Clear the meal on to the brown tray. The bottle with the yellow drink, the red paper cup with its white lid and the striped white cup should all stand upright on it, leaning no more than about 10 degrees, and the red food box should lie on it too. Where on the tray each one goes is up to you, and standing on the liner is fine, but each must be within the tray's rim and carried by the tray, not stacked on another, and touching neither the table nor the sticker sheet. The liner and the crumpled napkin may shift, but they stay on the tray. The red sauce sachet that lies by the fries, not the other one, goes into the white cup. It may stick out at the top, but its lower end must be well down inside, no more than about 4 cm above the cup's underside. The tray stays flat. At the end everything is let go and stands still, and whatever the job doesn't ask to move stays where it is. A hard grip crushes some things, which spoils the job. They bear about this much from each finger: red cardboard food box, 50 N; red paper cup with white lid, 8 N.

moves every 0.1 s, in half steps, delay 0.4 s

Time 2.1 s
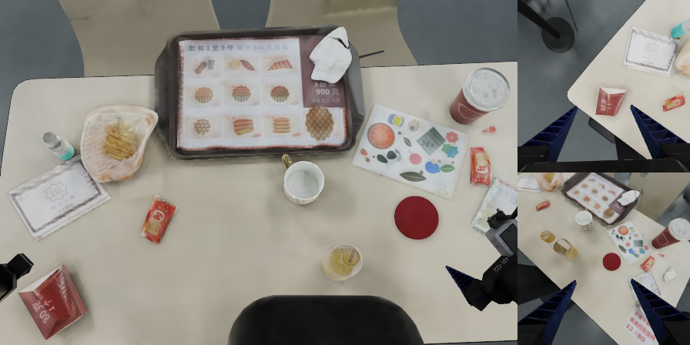C576 R590729279459580544573500568103e622673184 L391749259484598516570500571103e410696188

R393564458502488507500 L543546480506514505500
R398560462501488506495 L519520495505508504500
R404554464501490506495 L508508493
R432536477502494504500
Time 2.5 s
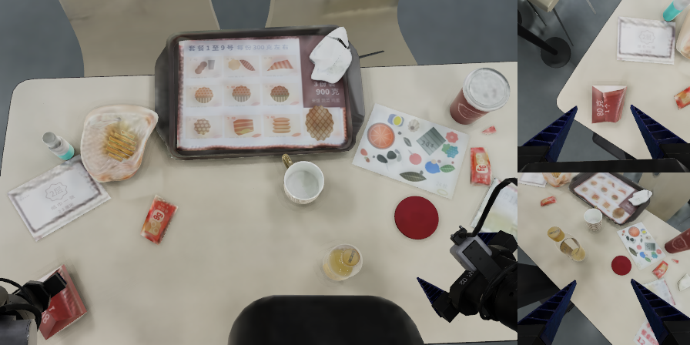C576 R575739273456579543569499572103e617679180 L401763255478593529580501559103e421695174

R452522483502496504500
R478510496
R492502497
hold
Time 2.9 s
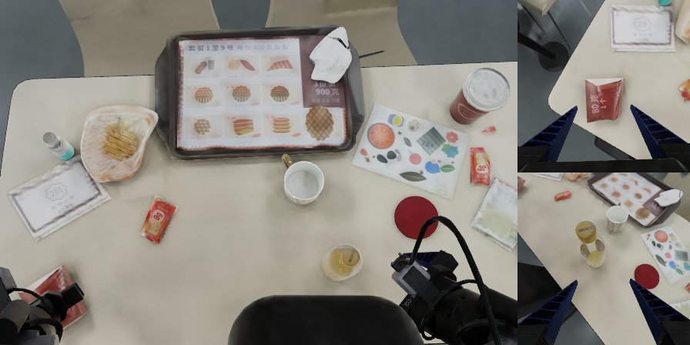C576 R559750267452577541564499577099e610685177 L404766254477592532583501556103e426695170

hold
hold
hold
R485506513500500500495 L500516503
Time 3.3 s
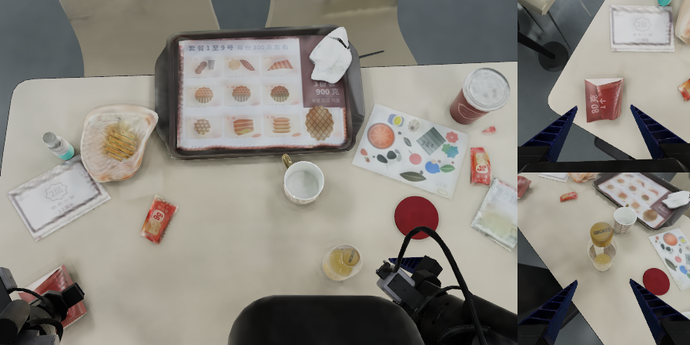C576 R555752265450577541563499577099e607688176 L404766254477592532582501557103e427695170

R469512524499500502495 L501532506501500498500
R453516535499498502492 L499548507
R449520539499498502494 L494558508
R453514535500500503494 L497550508
R462512526 L498538506
R477508513500500500460 L498520503498500499472
R492502504500500500460 L500506500498500499472
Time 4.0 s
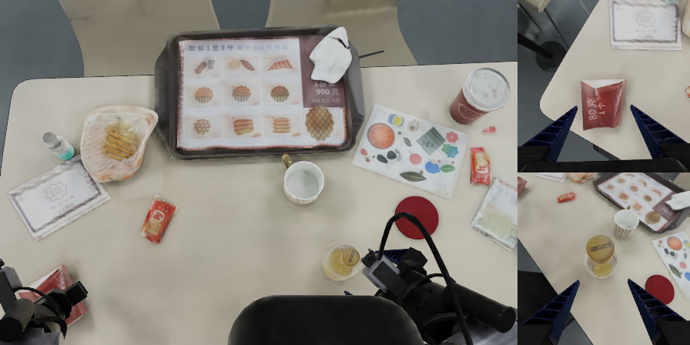C576 R549755271451577541563500578090e605696182 L403773256478592533582500557103e428697171

R500502500499500502473 L499500502500502500485
R500500500499500502488 L499500502500502500490
R503502500500500500490 L500500500500500500490
R500502500501500498490 L498500499500500500490
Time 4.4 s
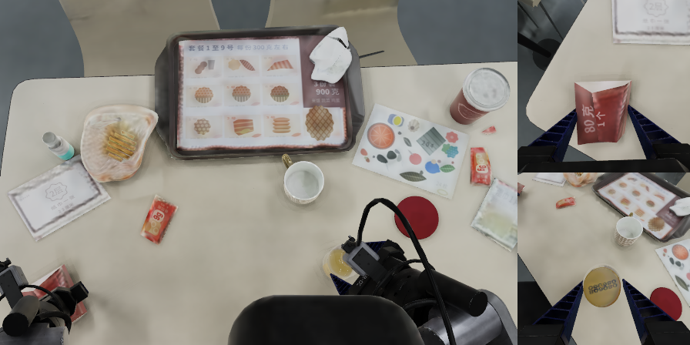C576 R543757275450576541563500578063e601702188 L403780257478592532582500557088e429700173

R500502500498500499490
R498484506 L500486503
R495470516 L504472505
R490442535 L506454515
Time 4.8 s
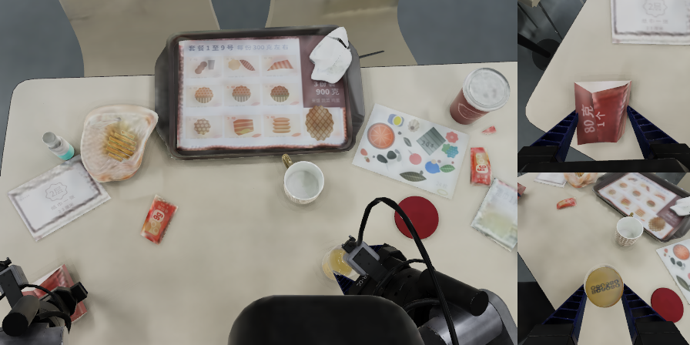C576 R542757275450576541563500578054e601703188 L403780257478592532582500557086e428700174

R488426541 L508442516
R491436538 L507450518
R494456528 L505464514
R496478515 L502482507
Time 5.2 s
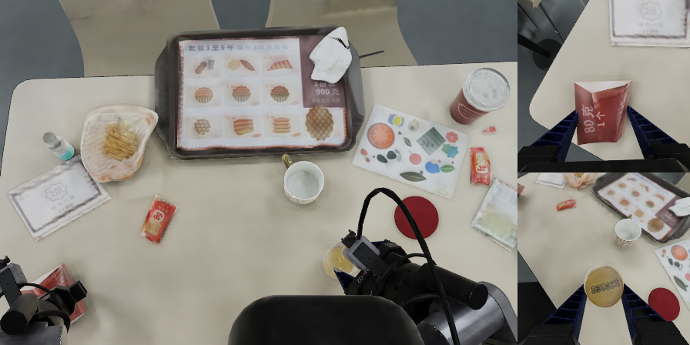C576 R542753277450577539563502577054e602704192 L404776257479592532582500557086e428699174

R497492508 L498492506
L500498503
L500498503
hold
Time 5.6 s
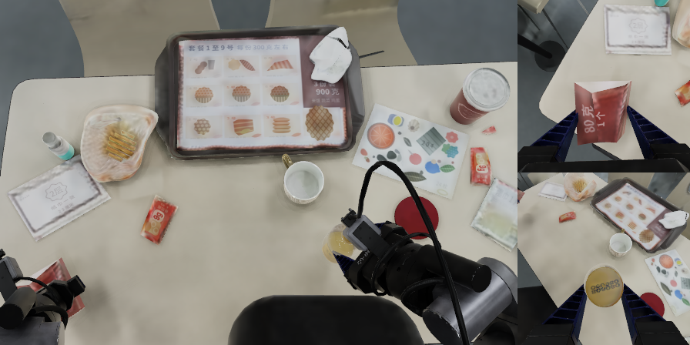C576 R540743283450577540563501577054e603707203 L405768259479592532582500557086e425699175

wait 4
R495490519502504501490 L511490516500504500490
R491484538502506501490 L521480529500508500490
R481476574501512498490 L540466559502514501490
R475470602501516498490 L558458578500518500490
R465472620503518500490 L573464599503524500490
R468486627500522500490 L576476604503526500490
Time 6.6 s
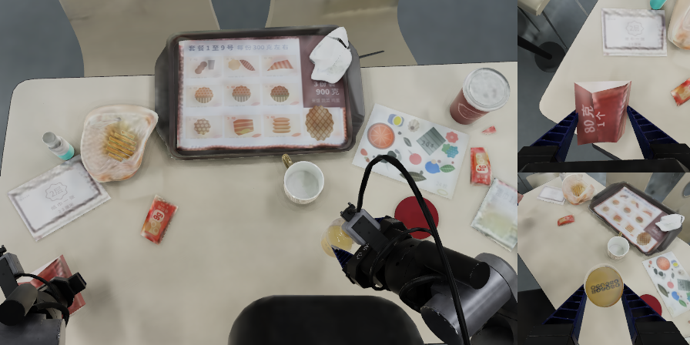C576 R540741286450576541565501576054e602708208 L407766261479592532583500555086e424700177

R465494627500520500490e458486614 L578488606502526501490
R468500627500522500490e458476604 L578494608502524501490
R468502627500522500490 L581500605500524500490e496508623
R465502627498520499490 L581500605500524500490e503500621
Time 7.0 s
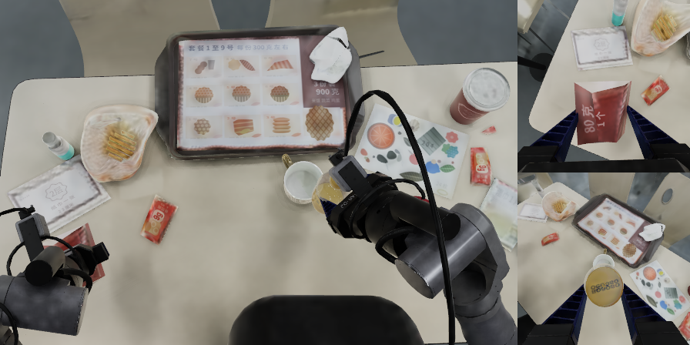C576 R534736308457576548575500567054e595712231 L419759278483592535590500543086e419706194

R467502628498520499490 L576500604500524500490
R467502628500522500490 L579500604500524500490
R470514624498524499490 L581500605500524500490
R470524621498524499490e439426576 L581500605500524500490
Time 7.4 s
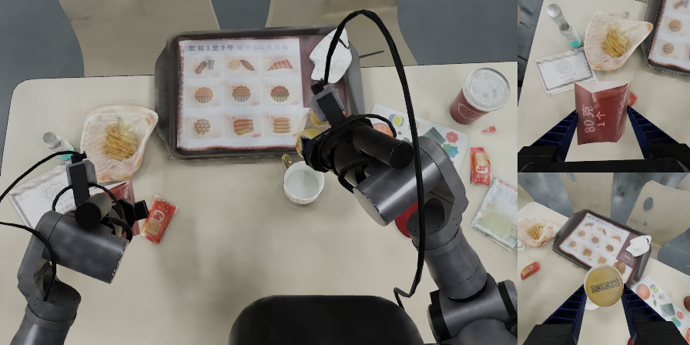C576 R527735335465576555585500553054e584708252 L436758300490592538596500527086e419710219

R479550593498514499490e456434557 L580500602500524500490e544468600
R490572568 L579502601500524500490e549462596
R497576536 L573516599499522502490
R501558518 L570528592497520500490
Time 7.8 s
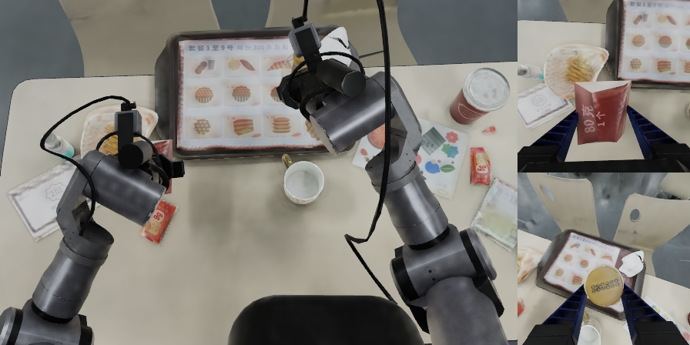C576 R520737362474576560592501538054e569698268 L452758322496592540600500509086e426709242

R504542508 L551554565497512500490
R503534502 L533574546
R500518500e502490507 L517572521
R500506500e509490507 L509554512
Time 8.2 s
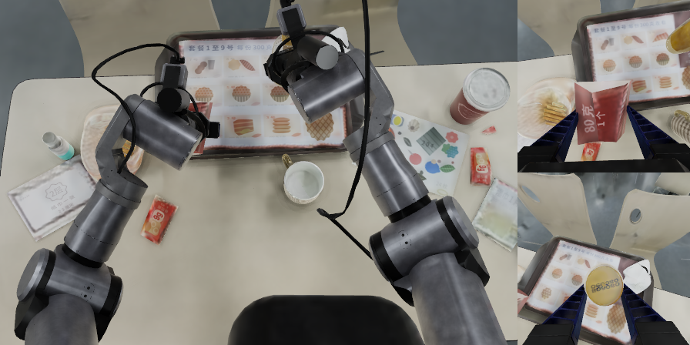C576 R517750376477576561594500535054e560688276 L471761346504592540599500489086e439701261

R506498505 L501540506
L500532500
L500516500
L503506500
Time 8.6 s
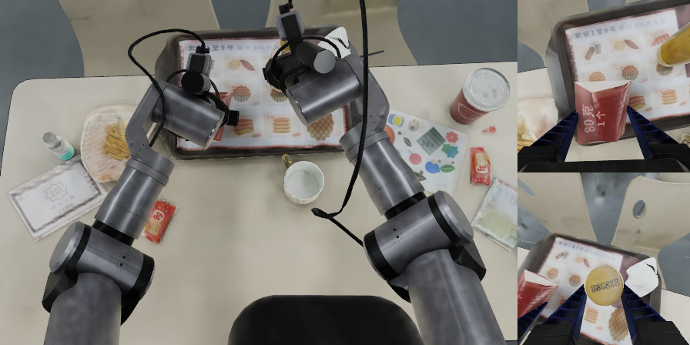C576 R516755376477576561594501535054e558687276 L476772353505592539599500488086e449698267

hold
hold
hold
hold
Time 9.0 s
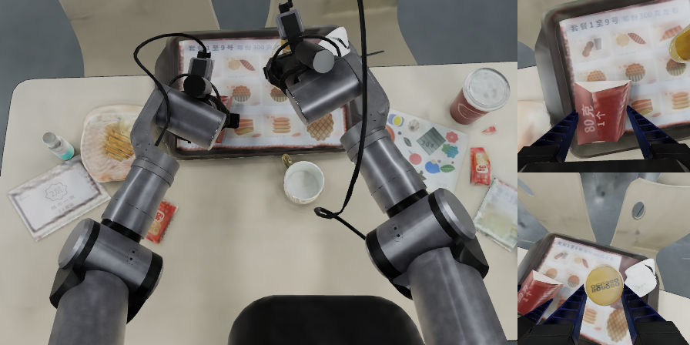C576 R517754376477576561594500535054e558686277 L475778353504592539599500488086e451697268

R500500500500500500528 L501500498500500500519
R500502500500500500528 L501500498500500500519
R501502498500500500518 L500502497500500500511
L498504499
R507500481 L498482493
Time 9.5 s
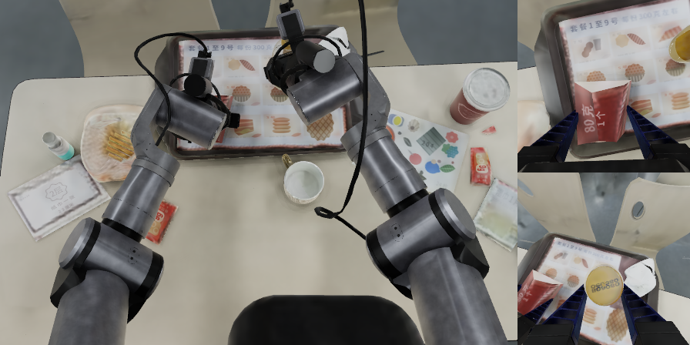C576 R517754376477576561594500535059e559686277 L476778353504592539599500488089e452697268

R513498464 L498458486
R522496436e584544469 L495430474499502502500e447502490
R526490414e600546456 L492414461494504501500e445496493
R522496390500494497500 L483428444490510503500
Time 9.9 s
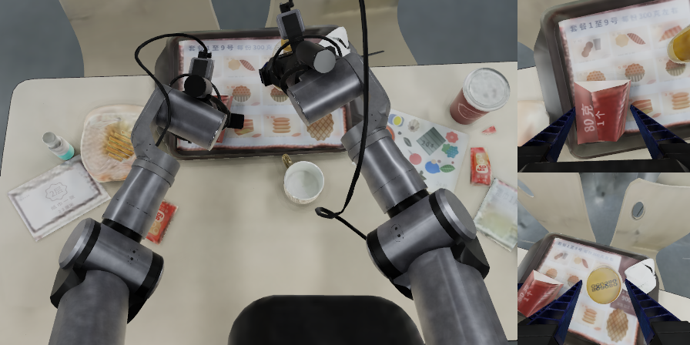C576 R517754375478576561594500534081e563688275 L476776352504592538599500488103e450697268

R510494379497494500500 L475452425486510502500
R505496375496496499500 L455484402481514505500
R504498377494496498500 L444500386478516506500
R500506376493494499500 L436518380474516508500
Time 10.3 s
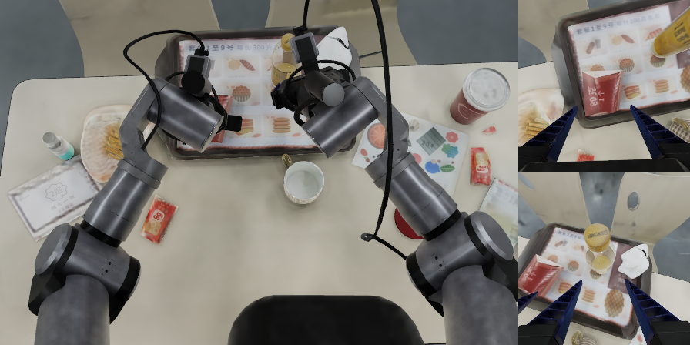C576 R523753361479577561594500534081e576695269 L475763345504594535599501486103e442698266

R504510377494494498500 L439524382474518508500
R504528394494496498515 L447546398478514506478e441494459
R500542414496496499515 L456564416482512504478e448492465
R502540441496498499514 L467558442486510505478
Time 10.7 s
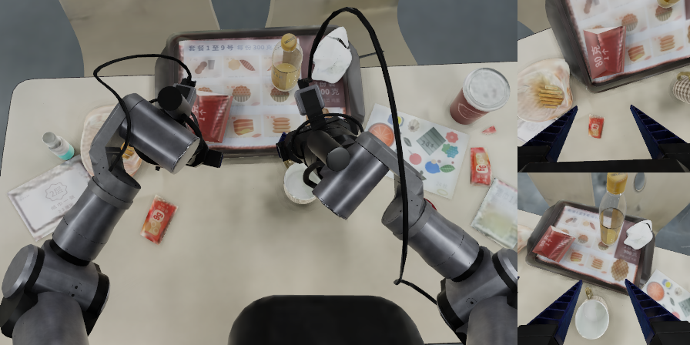C576 R525753336478579557593500536081e588703257 L465760323503598519597501475103e430700259

R499530462497498500508e501516466 L483542464490506503488
R499512484e499510479 L491520485494502501495
R498504493 L494508495e493494502
hold
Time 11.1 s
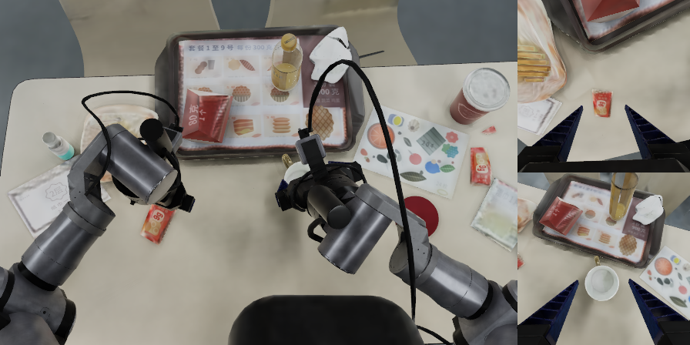C576 R526759316478582553592500538097e593708246 L456770304501600504594500465079e420700251

L496498502
hold
hold
R498512506 L497518500
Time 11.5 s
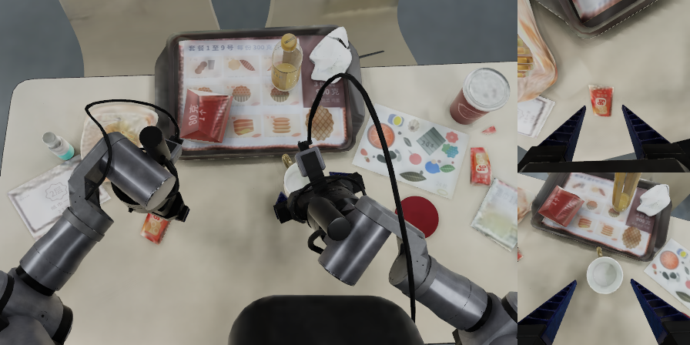C576 R526762313478582553592500539102e593709242 L454774300501600500593499463071e420700250

R497528510 L494538501502498501500
R497546513 L496544495
R496556515 L501540493
R499548514 L501522496
R500536510 L501508496e498494506
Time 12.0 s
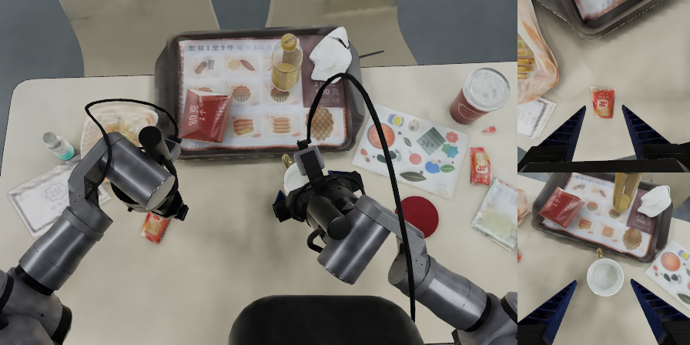C576 R526763314477582553592500539102e593710242 L453777301500600501593500464071e420700250

R499516507501500498494 L503502500500500500494e497492508
R500506500500500497494 L498502499499500502494
R498500499500500500488 L498502499499500502488
R500500500500500500488 L498502499499500502488
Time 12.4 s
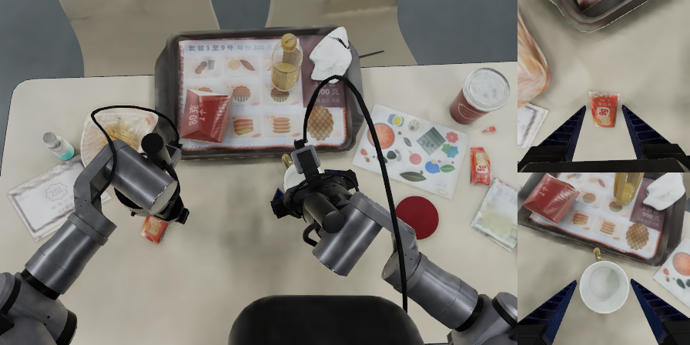C576 R525773317477582553592501539102e591711242 L453782301500600501593500464071e421702249

R500500500500500500488 L498502499500500500488
R503502500500500500488 L498502499500500500488
R503502500500500500488 L498502499500500500488
R500500500500500500488 L496500499499500502490
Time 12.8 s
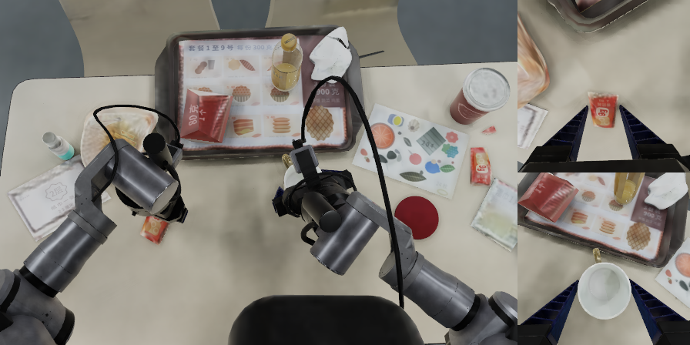C576 R525774317478582553592500539087e590711242 L453783301500600501593500464056e420701250

R500500500500500500494 L496500499499500502493
R500500500500500500494 L498502499500500500494
R500500500500500500494 L500502500500500500494
R499480502500500500504 L503480500500500500504
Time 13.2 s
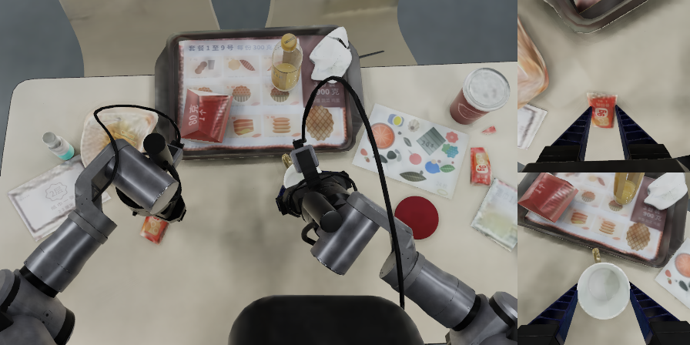C576 R525774318478582553592500539079e590711242 L454783301500600501593500464045e420701250

R498458503 L506458499
R493444512 L508448506
R493446512 L509450507
R497468508 L506470505
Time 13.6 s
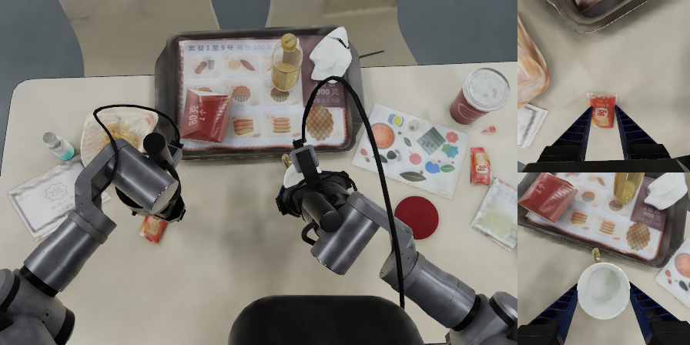C576 R525773317478582552592500539079e590710243 L453782300499600500593501464044e420701250

R498486506 L504488505e491488508
R500496503 Le492490507
R499496502
R499496502 L504498501
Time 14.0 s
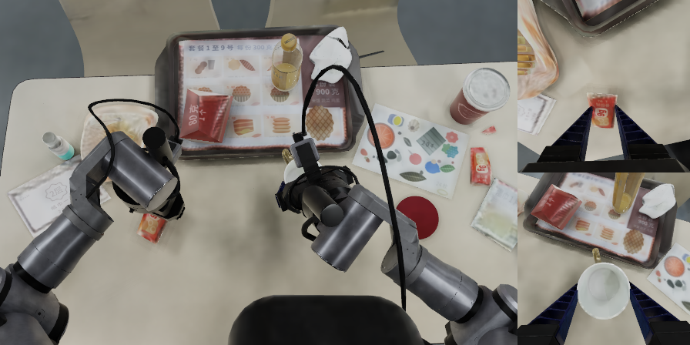C576 R525765318478582553592500539079e590709245 L454774300499600500593501464044e419699251

L504498501
hold
hold
hold
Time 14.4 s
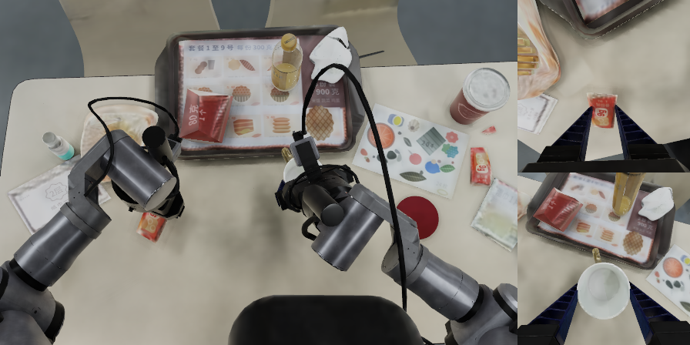C576 R524764318478582553592500539079e590709245 L454773301499600500593501464044e418698252

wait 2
R492496517 L502494507508502496500
R482494534 L506486515519504492500
R464490563500498500500 L506474525532504484500
R452490585497496500500 L513464533544506479500
R445492601500496500500 L512456537551506476500
R444500608500496500500 L515452537554508473500
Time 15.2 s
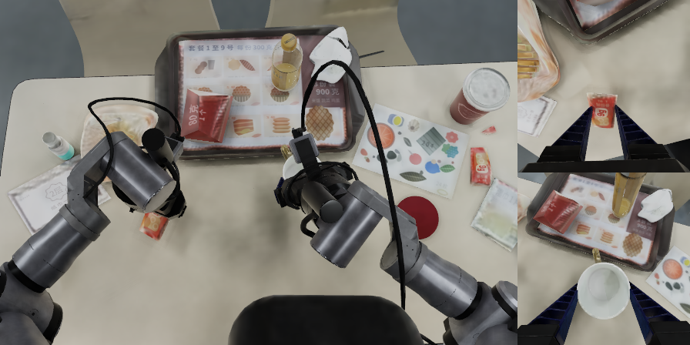C576 R523764320478582553592500539079e588709248 L456772302502600505593500463044e416697249

R449518595 L512452537554508473500
R458530587 L512454537554506473500
R474540553 L512454537554506473500
R488538531 L510456536554506473500
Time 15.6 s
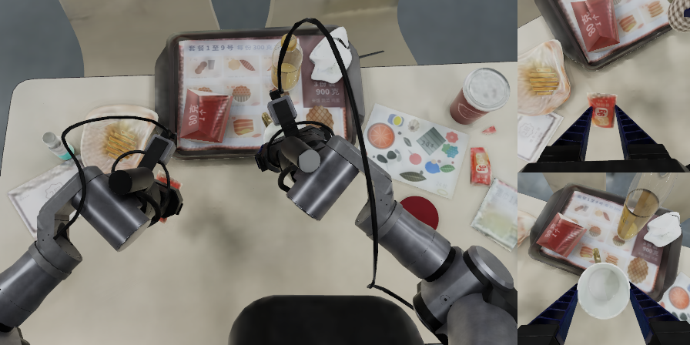C576 R511762341475582551591501543079e574703261 L460762312522588542590498457044e406697233

R499536512e481480515 L507462533548506477500
R498528503e493484512 L505468529543504480500
R503516502 L504480521529502485500
R500506500 L501492511517502491500
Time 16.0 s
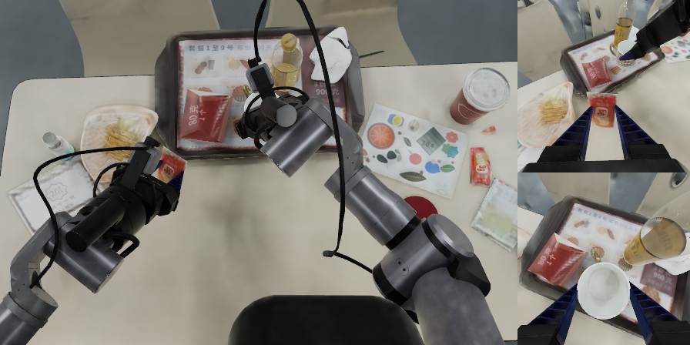C576 R505768353475582552591501542079e562697269 L464752320540561569587498452044e403697218

L501496506508502496500
hold
hold
hold
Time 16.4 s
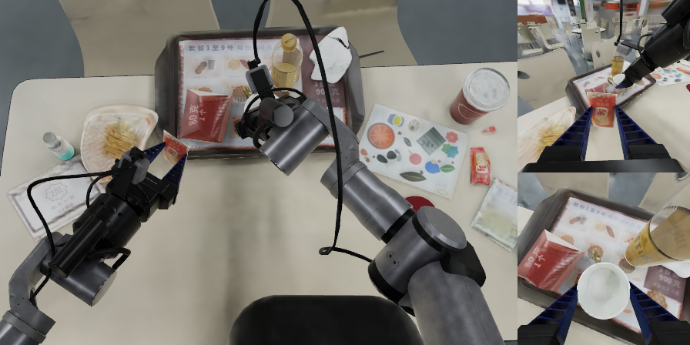C576 R505773355476582552591500542079e559694271 L466745325549533581586499449044e404698213

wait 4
R500500500500498500516
R500500500500498500516
R504502501501500498509
R504502501
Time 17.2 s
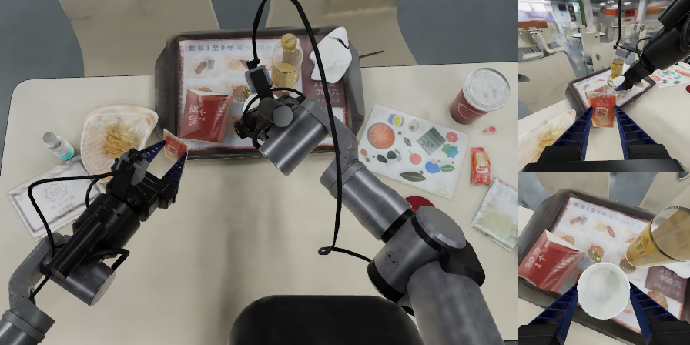C576 R504773354476582552591501542079e559694271 L465745326549531581585500448044e403697213

R506486489
R512468479e549498505
R518442461502502501500e576500500
R523424444
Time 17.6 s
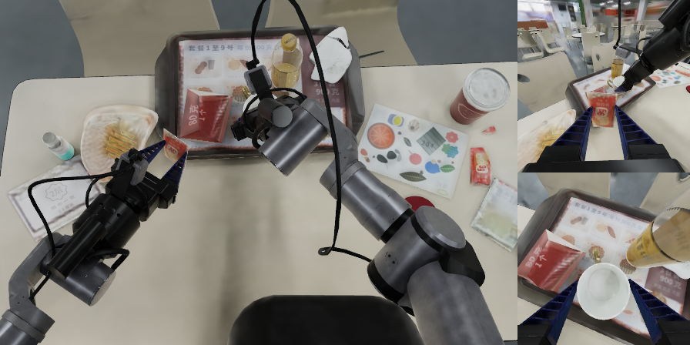C576 R504773354476582552590500543094e560694271 L465745326549531581585500448044e403697213

R529436439507504501500
R540452445509510502500
R576476460512516501500
R609486480516522502500
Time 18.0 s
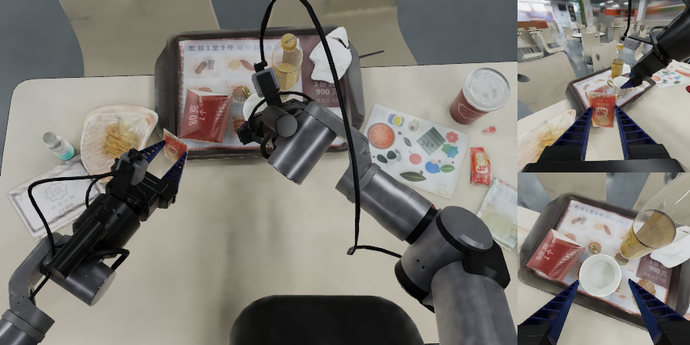C576 R508764348477582552591500541094e570695271 L465745326549531581585500448044e403697213

R628500488513524500500 L513500510
R625502493512522501500 L527500521
R626502497513522503500 L553500539
R629502496514524501500e562504426 L571500552
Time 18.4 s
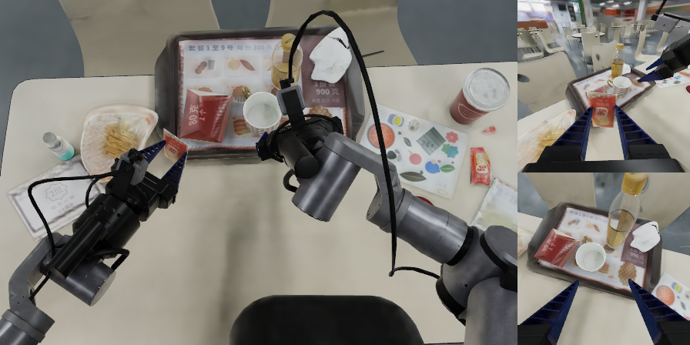C576 R521755340482577561595498531094e586698264 L465745326549531581585500448044e404698214

R628502498514522501506e553502428 L588498563503498500500
R629504496512522501506 L594498568
R634502497512524501505 L596498569
R629500496514524501500 L593500572
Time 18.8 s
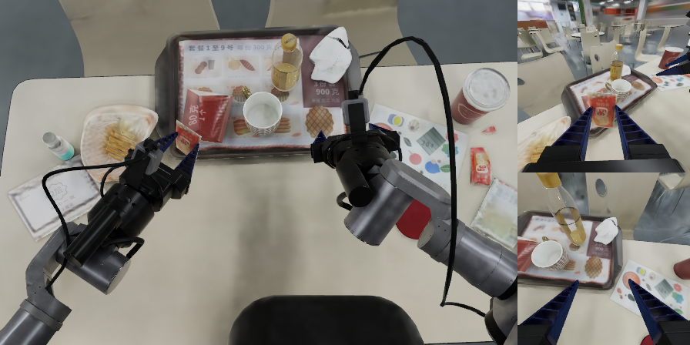C576 R549755339493571570599496514094e603698251 L473745332549532581585500448044e410703218

R631502497514524501500 L585508563
R632508499513526500500 L576510556
R625510511511522499500e505506461 L551514539
R611514520510518500500e497508478 L533510526
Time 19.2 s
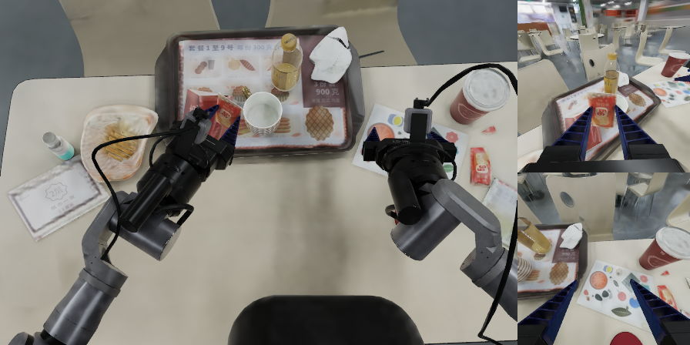C576 R576755339505563578600497496101e613697237 L492745346548531582586501449044e428713230

R580512521507514501500 L513510513
R549512518504510501500 L508502503
R519504512
R508500503
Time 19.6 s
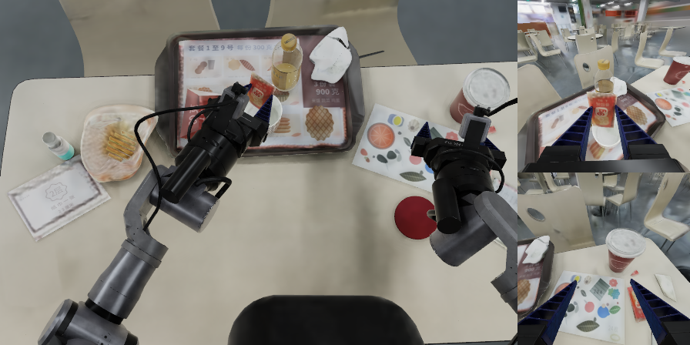C576 R601756341517555582598499480101e617696228 L505747356549531582586501449044e441715240

hold
hold
hold
hold
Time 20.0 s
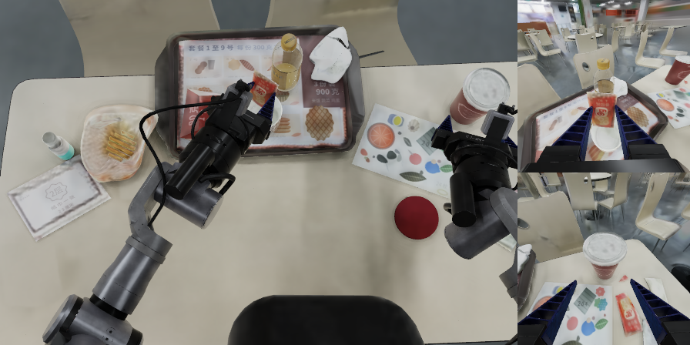C576 R610758344522553582597500474101e616697228 L506748357548531582586501449044e442715242

hold
R505504514 L504518498498500499509
R509508527 L507536498
R513512543498500499495 L504552498
R515516549498500499495 L500556500
R517516553501500498495 L498552499
